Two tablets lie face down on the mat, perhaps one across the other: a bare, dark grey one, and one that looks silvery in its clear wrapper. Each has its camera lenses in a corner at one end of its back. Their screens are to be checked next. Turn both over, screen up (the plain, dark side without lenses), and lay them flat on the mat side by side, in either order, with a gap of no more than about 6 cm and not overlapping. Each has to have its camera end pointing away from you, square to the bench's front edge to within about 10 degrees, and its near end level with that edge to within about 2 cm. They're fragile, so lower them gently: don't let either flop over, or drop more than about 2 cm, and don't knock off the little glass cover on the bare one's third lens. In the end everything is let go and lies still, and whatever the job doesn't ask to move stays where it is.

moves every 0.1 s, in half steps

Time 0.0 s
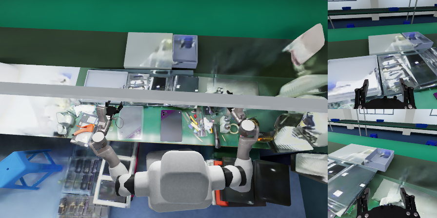C571 R588746363467528590594499534070e608763230 L420747350519527594598499481071e440772225

R483516488496492496500 L510522499496498501460
R466532477490486493500 L520544497490496501460
R457544470487482490500 L530558496489496500460
R452548468486480489500 L531560498489496500467
R458544471487482490500 L530554496489496500479
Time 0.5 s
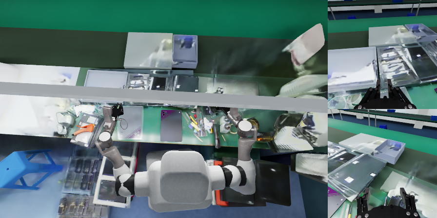C571 R579755357458538583588497547070e612760227 L424759349514535593599499485010e445773222

R457542470487482490500 L530556496487496501492
R454546467486480489500 L533562496487494501500
R455544468487482490500 L533560496489496500500
R457544470487482490500 L534562498487496498500e506496480
R452548468486480489500 L531564498486494500500e502496482
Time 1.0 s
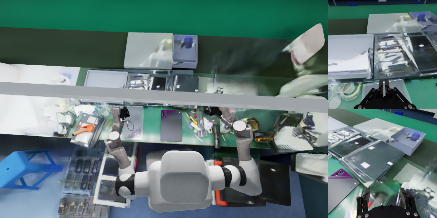C571 R568766349449550570579495561070e617755227 L431773349508545589600499491004e450773218

R455544468487480490500 L531564495484496501500
R455544468487480490500 L531562495487496501500
R455546468486480489500 L533566496487496501500
R457544470487482490500 L534564498487496498500
R459540473489482491500 L531558498487496498500e501498496
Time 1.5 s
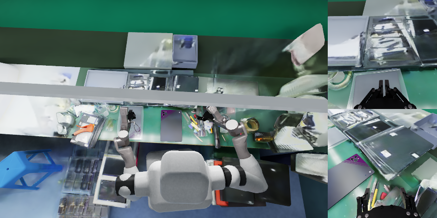C571 R556777341444562554567497574070e623751231 L437788348504555584600499496004e454773216

R464536474489484491500 L527550496489496500500e494498494
R469530480492486491500 L523544495490498501500
R473524484493488493500 L520536497493498501500
R486516491496494496500 L513524499
R490512493497494497500 L513520499496500499500e486500497
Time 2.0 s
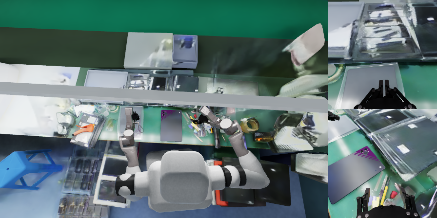C571 R549783336442568544560499580070e625750236 L442797348501560580600499499004e454773216

R489514491497494497500 L510518499e482498498
R487512493497494497500 L509518497496500501500
R489510494497496497500 L507516499
R493510496497496497500 L507516499497498500500
R493508496 L507514499
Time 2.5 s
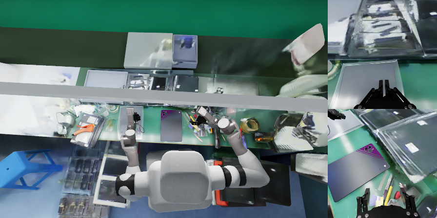C571 R547786334442571540556500583070e625750238 L443801347500562579600500500004e453773216

R493508496497496497500 L510512499497500500500e482500501
R493508496 L507512499e473498501
R497504497 L503508500
hold
hold
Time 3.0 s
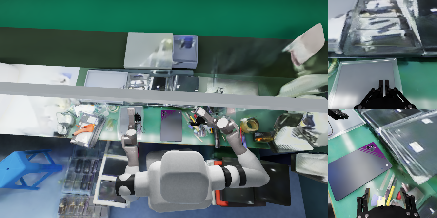C571 R546787333442572538555500584070e625750239 L444803347500563578600500500004e450772216

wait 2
L501502516506500500500
L500504531511500500500
L499510540514502500500
L499512542516502499500
L500510531510502499500e479500512
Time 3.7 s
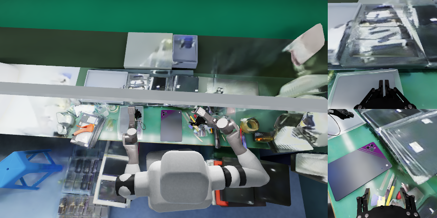C571 R546787334442572538555500583070e625750239 L444804355501553584600499499004e450773219

L500510525506500500500e476500515
L498508524
L503508520503502500500
L500504517
L500504511503500500500
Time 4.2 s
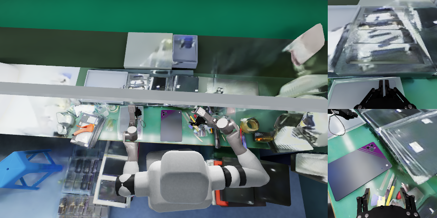C571 R546787333442572538555500583070e625750239 L443805360501551586600500499004e446773222

L501504513
L501508510e486500511
L501506513e481500512
L500506514
L500502508
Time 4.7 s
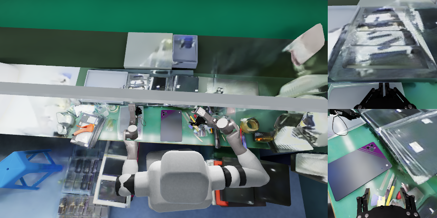C571 R546787333442572538555500583070e625750239 L443807363501550587600500499004e444773225

hold
hold
hold
L500502506
L501504510
L501506513
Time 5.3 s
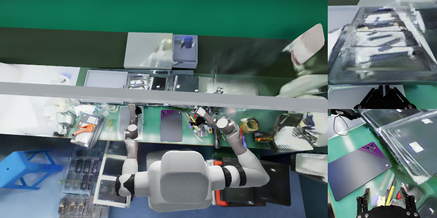C571 R546787333442572538555500583070e625750239 L443807365501550587600500499004e444773226

L501506513
L501506513
L503506511
L503506511
L503506511e489498514
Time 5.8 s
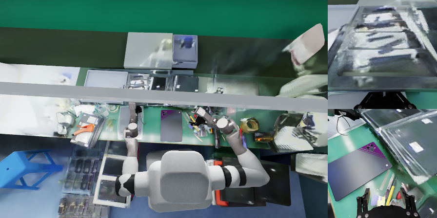C571 R546787333442572538555500583070e625750239 L443809367501550587600500499004e444773229

L501506513e487498513
L500508511
L501510510
L501510510
L501510510
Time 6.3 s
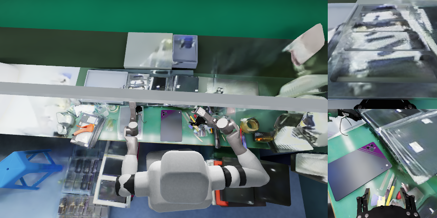C571 R546787333442572538555500583070e625750239 L443811370501550587600500499004e443773231

L501508510
L501510510
L503510509
L503510509
L500500500
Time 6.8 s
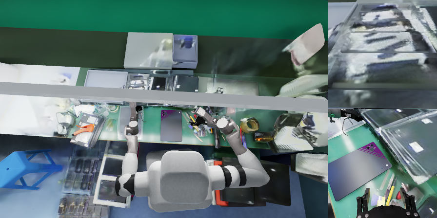C571 R546787333442572538555500583070e625750239 L443813372501550587600500499004e443773234

L500500500
hold
hold
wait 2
L500502494494500500500
L500502492489500500500
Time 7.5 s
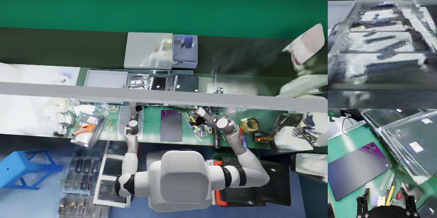C571 R546787333442572538555500583070e625750239 L443813372501552585600500499004e443773234

L500502486483500500500
L500504483479500501500
L500504483479500501500
L500504483479500501500
L499504484480500500500
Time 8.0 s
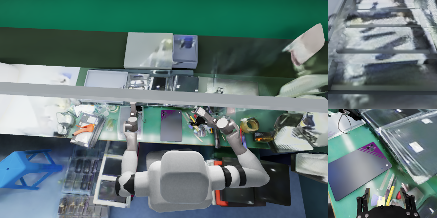C571 R546787333442572538555500583070e625750239 L444813368501566575600500498004e442773238

L500504486483502500500
L500506486486502500500
L499506484487502501500
L499506484486502503500
L500506483484502501500
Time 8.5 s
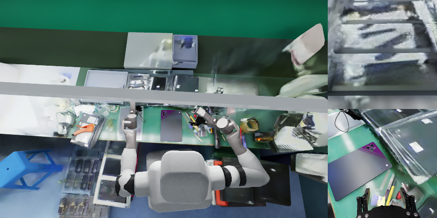C571 R546787333442572538555500583070e625750239 L443813366502575567600500497004e441772242

L500508483486504500500
L503508483487506501500e472492511
L504508482487512501500e457488508
L503510480489518503500
L505510479490522504500
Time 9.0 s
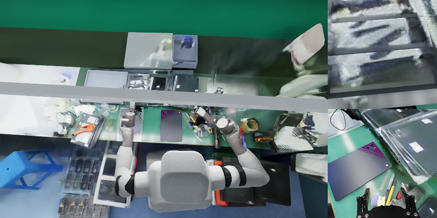C571 R546787333442572538555500583070e625750239 L444812363508580560599500487004e433769244

L506510477490524504500
L506512477490524504500
L506512477491524503500
L506514475490526501500
L506514475489526503500
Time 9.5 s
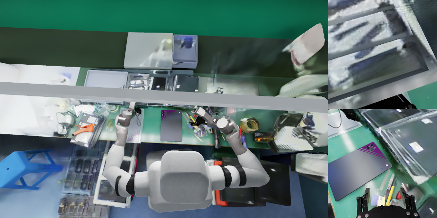C571 R546787334442572538555500583070e625750239 L446812360519583553594500465004e419763246

L505516473490526504500
L503516472493526504500
L503516469493526504500
L503518466493528504500e449454505
L505518468493528504500e452452508
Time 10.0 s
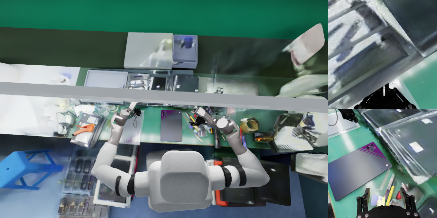C571 R546787334442572538555500583070e625750239 L448811356529584546583502444003e407753248

L503518466491528506500
L502520465491528506500
L502520465493528504500
L502520465491528503500
L503520466491526503500
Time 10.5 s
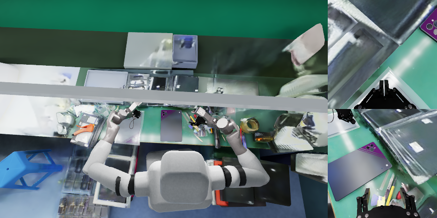C571 R546787334442572538555500583070e625750239 L449811351537586535566502425002e400744250

L502520473493516504500
L502520473493514504500
L503520469491518503500
L503520469493518501500
L503518472493516501500
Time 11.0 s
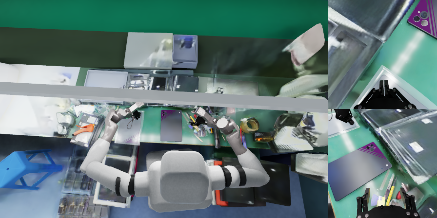C571 R546787334442572538555500583070e625750239 L450811348540587529555503416002e398741252

L505520470491518503500
L502520476494512503505
L500518480494504503505
L500518480493500501505
L500518480494500500505
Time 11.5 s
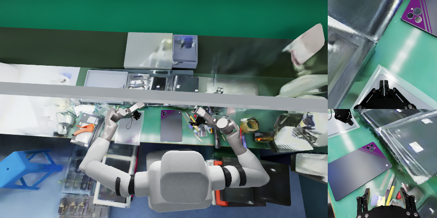C571 R546787334442572538555500583070e625750239 L450811347541587526549503413002e398740253

L500518480494500500505
L502518482494500500505
L502518482494502500505
L502518482494502500505
L500516492490490498505
L500514500486480497505
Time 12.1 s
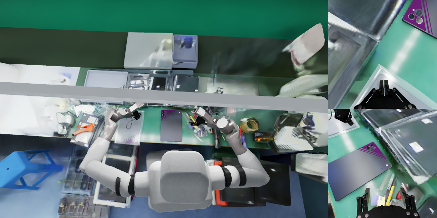C571 R546787334442572538555500583070e625750239 L450811347541588525553499415001e398740254

L500510503482474496505
L500506503483468494505
L500504506483466494505
L498504510483466494505
L497502514485466493505
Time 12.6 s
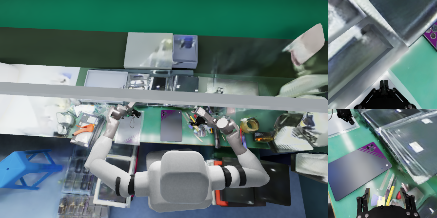C571 R546787334442572538555500583070e625750239 L450811349539589523575484436001e402744257

L498500516485466493506
L498498516485468493506
L501498518486468491505
L501496518486466491500
L488496517483466497500e473440535
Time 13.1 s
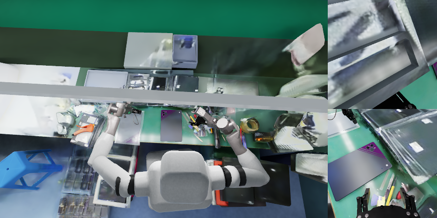C571 R546787334442572538555500583070e625750239 L451810353540589523587470462002e405745261

L484500518482464498500e484456532
L484502518483464497500e498476527
L489510514486472497500
L494516508490478498500
L503516503492482497500
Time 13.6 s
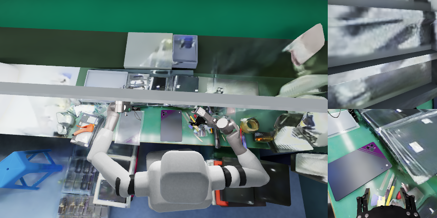C571 R546787334442572538555500583070e625750239 L449812357537590522593464489002e405741266

L503518497493486496500e496490504
L502512490496492496500e482476501
L490510484
L495506480
L499506476
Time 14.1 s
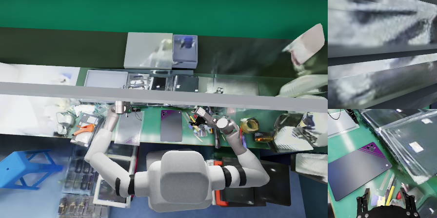C571 R546787334442572538555500583070e625750239 L449813355538590522592462495002e403739265

L502508473496502501500e479474495
L503508472496504501500e480468500
L502510470496508504500
L503510472496506504500
L506510469496506501500
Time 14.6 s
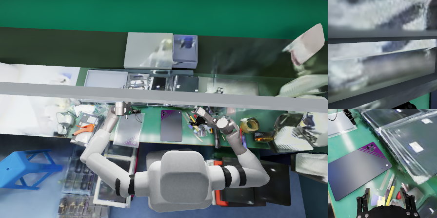C571 R546787334442572538555500583070e625750239 L450813351538590520592463493002e399735264

L507510468494508500500e487480498
L506512466493508501500e487476501
L503512469496506504500
L505512468496506501500
L506512466494506500505
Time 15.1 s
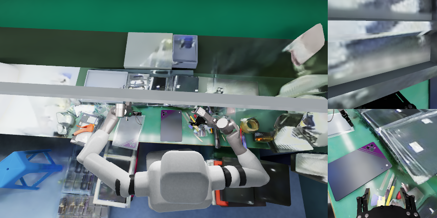C571 R546787334442572538555500583070e625750239 L451813346539590517592462489002e397731263

L506512466493508501505e492482500
L506512466494508503500e490480501
L503510466494506503500
L505510468496506501500
L505510468496506501500
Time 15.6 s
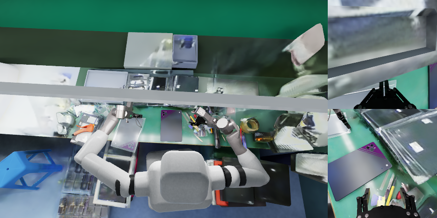C571 R546787334442572538555500583070e625750239 L453813341539591514592463486002e395728263

L506512466496506501500
L506512466493506501500e493482501
L505512465493508501500e493480504
L500510469494508503500
L502510470496506501500
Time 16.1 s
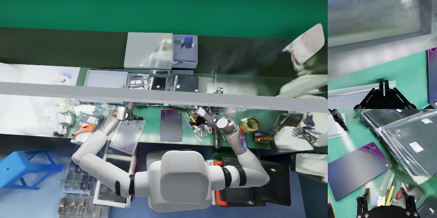C571 R546787334442572538555500583070e625750239 L454813337540591510591462482003e394725263

L502510476
L503510475
L505510473496504501500e496486501
L503512472494506503500e496482504
L502510473494506503500
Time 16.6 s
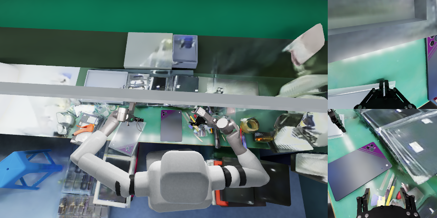C571 R546787334442572538555500583070e625750239 L455813334540591509591463480003e393723263

L500510475496504501500
L500510477
L500510483
L499510484
L499510484
L500510486
L500510486
L499510487
L499510487
L501500496504504504500
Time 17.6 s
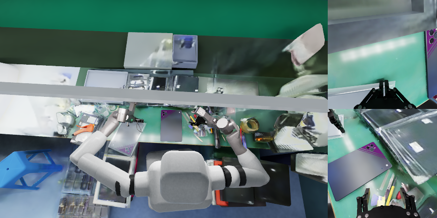C571 R546787334442572538555500583070e625750239 L456813332539592508591463479003e393722262

L501492507514506509500
L503482509524506510531
L506476506531506509531
L506476492532508510521
L503476483531508512505
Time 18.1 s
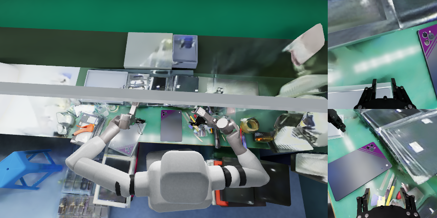C571 R546787334442572538555500583070e625750239 L455808335531590530592479467033e389720255

L505480470531508512500
L506486463532508510500
L508494451530508510500
L508498445530506510500
L508500442530506510500
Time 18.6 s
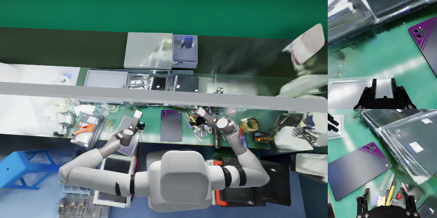C571 R546787334442572538555500583070e625750239 L455803328523580556591502459033e385716243

L509502441530508510500
L508502442528508512500
L506502441527506510500
L508502442528506509500
L506504441528506512500
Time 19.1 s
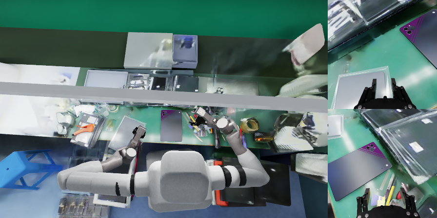C571 R546787334442572538555500583070e625750239 L456801317519561577587526458033e385716237

L505506442527506513500
L506506444525506512500
L501510446518500516500
L496512448512496521500
L498512452510494527500
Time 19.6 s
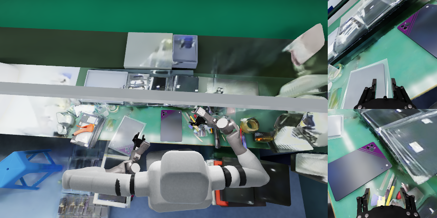C571 R546787334442572538555500583070e625750239 L455800306510546588580550465033e387723236

L496516453505490531500e520558492
L499514456505488531500e524564482
L496512456504486530500
L496512456504488530500
L491512456505486531500
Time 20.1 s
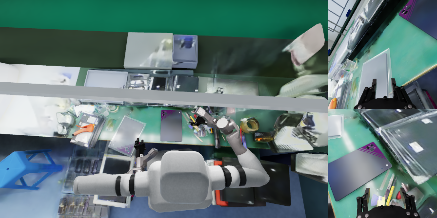C571 R546787334442572538555500583070e625750239 L453801297488538592564574477033e394738226

L484518452502482531500
L484518449502482531500
L484516452504484533500
L484516452502484534500
L486514455504484533500
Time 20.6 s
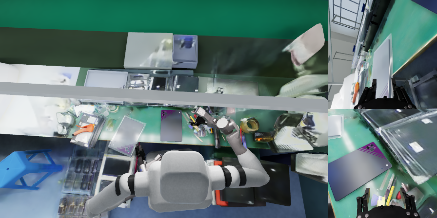C571 R546787334442572538555500583070e625750239 L450803287467526591541591489033e410748201

L486514455504484533500
L484522460504482533500
L482526467504482533500
L482530479502486528500
L483530486503488523500
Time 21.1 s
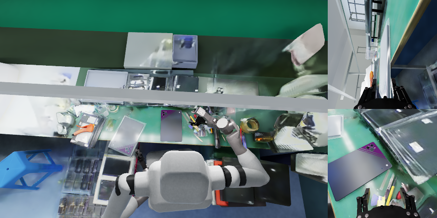C571 R546787334442572538555500583070e625750239 L447808280451510587515599497033e430752187

L487522493503492517500
L489518494501494513500
L492516497500494511500
L493514498501494510500e547506491
L493512498501496510500e548506492
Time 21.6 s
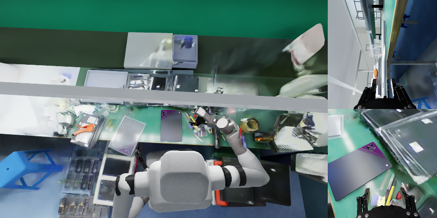C571 R546787334442572538555500583070e625750239 L445811280447502585504600500033e440755185

L489516494501494510500
L493512496501496507500
L497506500
Le516498493
Le516496493
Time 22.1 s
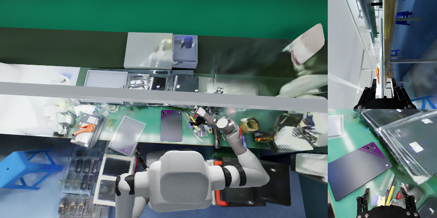C571 R546787334442572538555500583070e625750239 L444813280446499584500600501033e445756185

L497502497
hold
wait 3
L493498510
L484498521
L477494534e508502500
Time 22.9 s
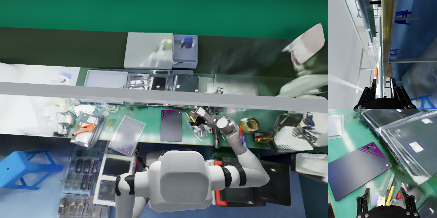C571 R546787334442572538555500583070e625750239 L443813282446500584500600500033e446756185

L475494538500498500500e516502499
L477496522
L484496518
L487498521
L484496521e510502502
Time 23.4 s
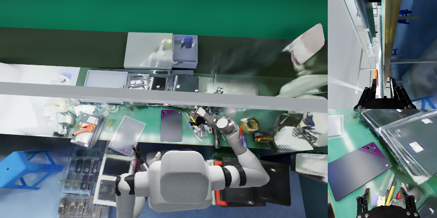C571 R546787334442572538555500583070e625750239 L439813288445500584500600500033e447757186

L487496518e514500497
L490498507
L493500507
L491500511
L491498514
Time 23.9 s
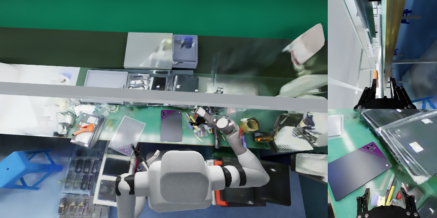C571 R546787333442572538555500583070e625750239 L437813291445501583500600500033e448757186

L491498514
L494496508500500500466
L496496504500500500466e509500497
L499498501501500501478e510500499
L499502499500498500491
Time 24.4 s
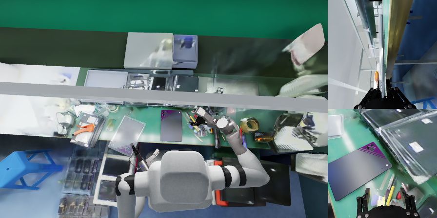C571 R546787333442572538555500583070e625750239 L436812292445500583500600500009e449758186

L500502500500500500491
L500502500500500500491
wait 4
L500494500
L500486500
L497480500500506500491
